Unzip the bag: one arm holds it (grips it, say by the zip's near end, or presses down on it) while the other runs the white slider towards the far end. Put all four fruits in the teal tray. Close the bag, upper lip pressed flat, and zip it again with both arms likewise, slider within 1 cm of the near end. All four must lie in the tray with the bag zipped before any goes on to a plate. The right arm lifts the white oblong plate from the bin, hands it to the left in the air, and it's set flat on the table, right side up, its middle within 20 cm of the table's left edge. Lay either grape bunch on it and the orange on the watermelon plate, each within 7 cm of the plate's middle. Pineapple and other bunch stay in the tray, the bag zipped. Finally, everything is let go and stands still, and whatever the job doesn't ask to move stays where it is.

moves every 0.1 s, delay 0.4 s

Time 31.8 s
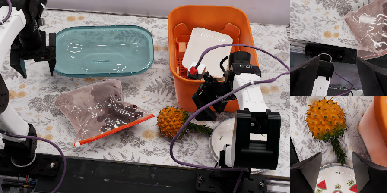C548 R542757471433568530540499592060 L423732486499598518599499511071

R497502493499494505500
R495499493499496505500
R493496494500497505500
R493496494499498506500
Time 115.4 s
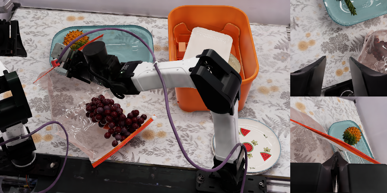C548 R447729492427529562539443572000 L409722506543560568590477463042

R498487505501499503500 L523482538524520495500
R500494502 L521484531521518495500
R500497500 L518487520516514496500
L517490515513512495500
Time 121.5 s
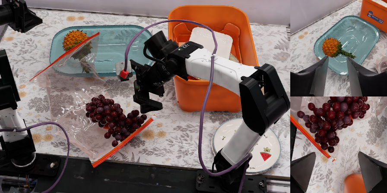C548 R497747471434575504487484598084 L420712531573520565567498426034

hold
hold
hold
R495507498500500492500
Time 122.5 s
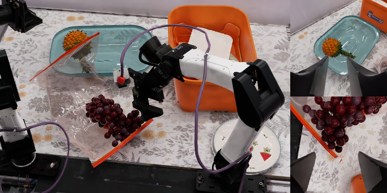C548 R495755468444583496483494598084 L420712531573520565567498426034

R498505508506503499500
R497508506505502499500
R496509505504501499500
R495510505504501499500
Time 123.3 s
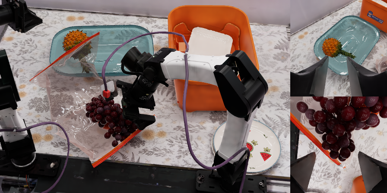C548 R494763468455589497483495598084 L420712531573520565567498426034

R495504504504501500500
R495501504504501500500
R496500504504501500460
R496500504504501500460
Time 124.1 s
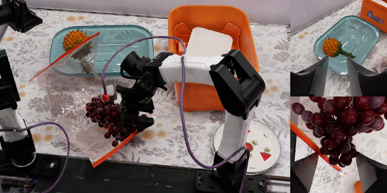C548 R493766468455589498484494599062 L420712531573520565567498426034

R499499503
R499499502
R499499502
R499499502
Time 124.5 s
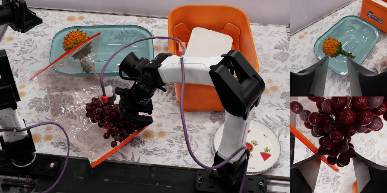C548 R493766468456590499484493598061 L420712531573520565567498426034

R499499502
R499499502
R499499502
R499499502
R499499502
R499499502
R499499502
R499499501
R498499501
R498486501
R498472501
R499459502
R499449501
R502450499500507504490
R506454496499513506490
R509457496498520508490
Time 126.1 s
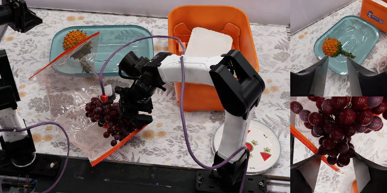C548 R492761470455589501484491598061 L420712531573520565567498426034

R508454499498524510490
R506452502499526512490
R506452504499527513490
R506463503499521510490
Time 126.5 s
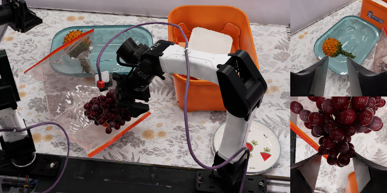C548 R491752471452587506492489599061 L420712531573520565567498426034

R504472503499514507490
R503480502500508505490
R503485501500504504490
R503485500500503503490
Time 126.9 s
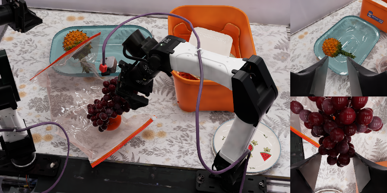C548 R492742472447583518517489598061 L420712531573520565567498426034

R502485500500502503490
R502486500501501503490
R502489499
R503495497
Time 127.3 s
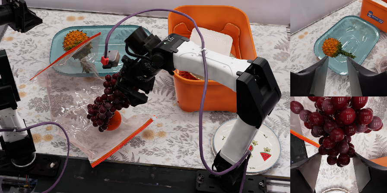C548 R492741472447582520521490597061 L420712531573520565567498426034

R501500497
R500503498
R499503499
R498502499
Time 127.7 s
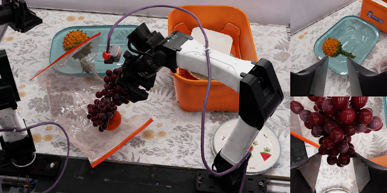C548 R493737472444580522523489597061 L420712531573520565567498426034

R498502499
R498502500
R498502500
R498502500
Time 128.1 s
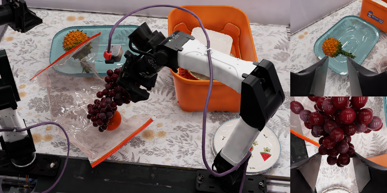C548 R493737472445580522523489597061 L420712531573520565567498426034

R498502500
hold
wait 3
R504498514500500502490
R508498529500501503490
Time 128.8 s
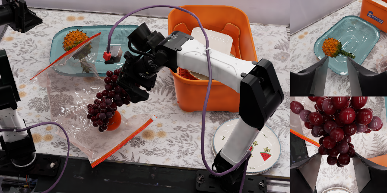C548 R493737472445581521522490597061 L420712531573520565567498426034

R512497542500501504490
R510498534501499503490
R507498531501497504490
R506497530501495505490
R507495538501496506490
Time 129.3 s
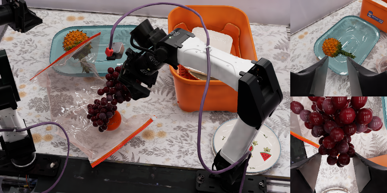C548 R495737479444580522526492596061 L420712531573520565567498426034

R507497532502497505490
R507497531502496505490
R506497530501495505490
R507495539501495506490
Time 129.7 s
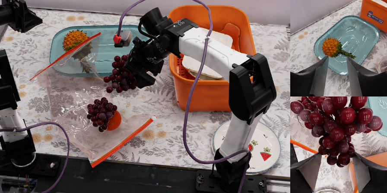C548 R499736490442578522527493596061 L420712531573520565567498426034

R508497531501497504490
R507501528500497504490
R503500526499496505490
R502498530499496506490
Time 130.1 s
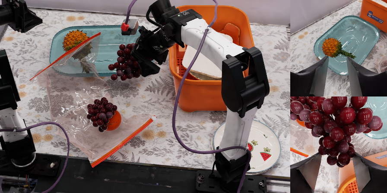C548 R501735502438575524527493596061 L420712531573520565567498426034

R501501536499497507490
R497504535498497507490
R493503523498496506490
R484505521498497507490
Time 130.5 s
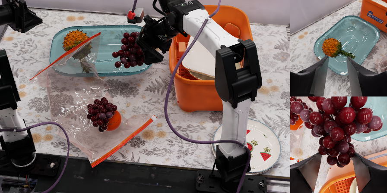C548 R503735514435572524528493596061 L420712531573520565567498426034

R478505520498497508490
R476503520499498508490
R467505520500499509490
R460506514499499510490
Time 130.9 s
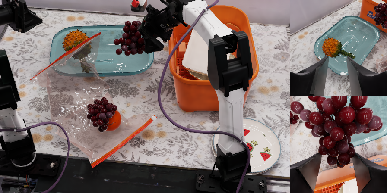C548 R502737524432569524528495596061 L420712531573520565567498426034

R453504512500499511490
R446504511501498511490
R445505510501499511490
R445505511501499511490
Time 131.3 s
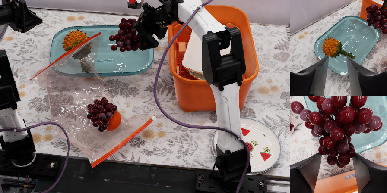C548 R497740532429566524529497596061 L420712531573520565567498426034

R460501509501500509490
R466507509501500508490
R470514508501500508490
R474523509502500507490
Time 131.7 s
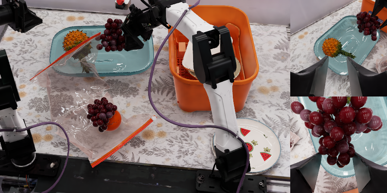C548 R483744535424561522528500596061 L420712531573520565567498426034

R476533506501499505490
R482539501500498503490
R488541498
R491537497
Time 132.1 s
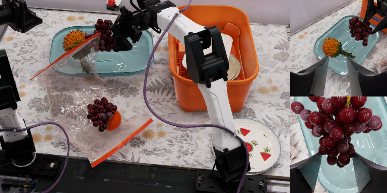C548 R475748539421556524529500596061 L420712531573520565567498426034

R492531496
R492524496
R493521494
R494518493
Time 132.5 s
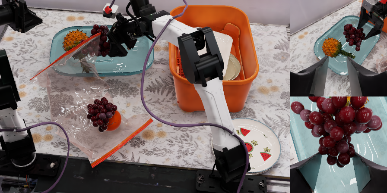C548 R472759540420555524529501596061 L420712531573520565567498426034

R494519492
R494519491
R495520491
R495522490
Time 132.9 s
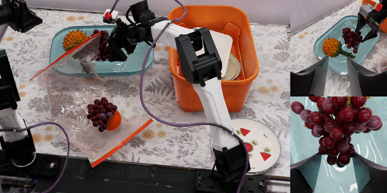C548 R472763542420554525529500596061 L420712531573520565567498426034

R495520490
R495517490
R495514489
R495512490498499501528
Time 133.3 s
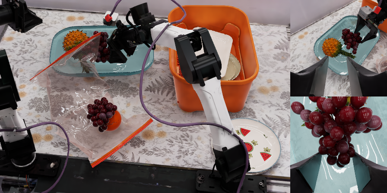C548 R472765542420554525529499596061 L420712531573520565567498426034

R495512489498499501528
R496511489498499500526
R497510489497499500500
R498505493
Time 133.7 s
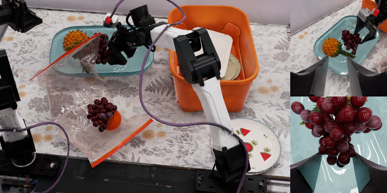C548 R472767542419554525529499596062 L420712531573520565567498426034

R500501497
R501501497
R501501497
R501501497
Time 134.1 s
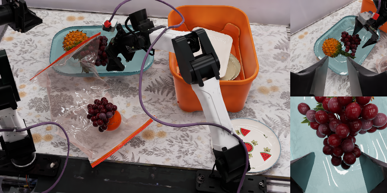C548 R470769540419553524529500596087 L420712531573520565567498426034

R501499498
hold
hold
hold
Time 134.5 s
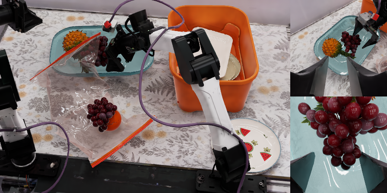C548 R470770540419553523528501596087 L420712531573520565567498426034

hold
R501498500
R501498500
hold
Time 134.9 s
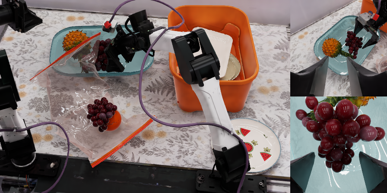C548 R470770539419553523528502596087 L420712531573520565567498426034

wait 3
R513478502
R524458504
R527445504499504499500
R526436507500508500500
R519440506498515499500
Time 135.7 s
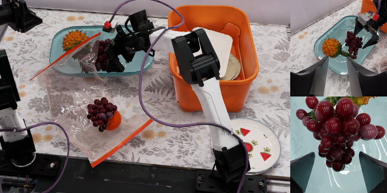C548 R470770539419554523528502596087 L420712531573520565567498426034

R512451500495521497500
R513468489491526496500
R516479479490529495500
R518489469490529495500
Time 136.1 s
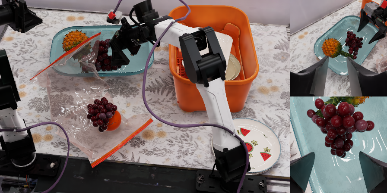C548 R477754536421557525534506594087 L420712531573520565567498426034

R522498465490529495500
R519502477493525496500
R520507480494524496500
R520509479495523496500
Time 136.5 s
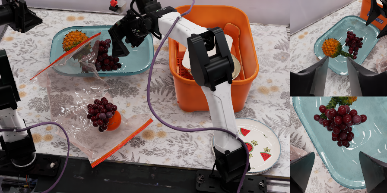C548 R480747528429562533551513585087 L420712531573520565567498426034

R521511472494523496500
R515504483498517498500
R510501483498518498500
R508504481497520498500
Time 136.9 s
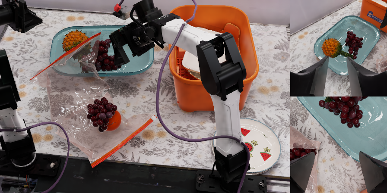C548 R486748516440569540568517572087 L420712531573520565567498426034

R507509476495521496500
R502509473493524496500
R499507476493528495500
R496508478492531494500
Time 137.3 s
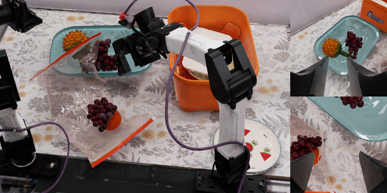C548 R489748504448573544578520559087 L420712531573520565567498426034

R494509478490533493500
R488506483491534493500
R482502488492535494500
R477505489492535493500
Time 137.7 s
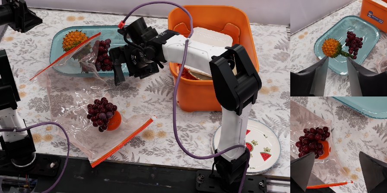C548 R487750492460580544588521542087 L420712531573520565567498426034

R477508487490535492500
R478508489491534491500
R482508491493531491500
R489509493494527491500
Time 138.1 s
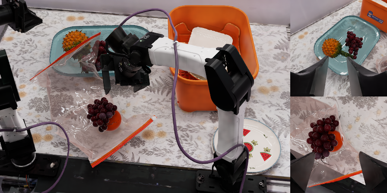C548 R480749484472586544596521520087 L420712531573520565567498426034

R498509498497521492500
R500508501499518493500
R499508503500515493500
R495507504501513494500
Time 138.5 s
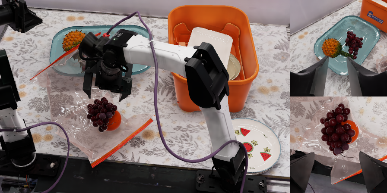C548 R470750477487592538598517491087 L420712531573520565567498426034

R495508506501510494500
R497509506502509494500
R497508506502508494500
R495508505502508494500
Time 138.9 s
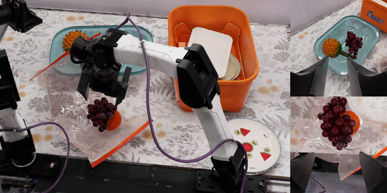C548 R469749474494594534597514479087 L420712531573520565567498426034

R494508504501508494500
R496509505502508494500
R499510507502506494500
R502510508503505495500
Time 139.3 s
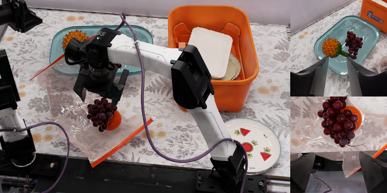C548 R467749473496594533596513474087 L420712531573520565567498426034

R501509510503503495500
R500508511504502496500
R500508511504502496500
R501508510504502496500
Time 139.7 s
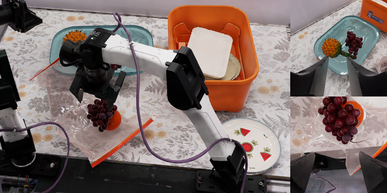C548 R466750472499595531595510469087 L420712531573520565567498426034

R501505508503501497500
R501501505
R500498503
R501498501
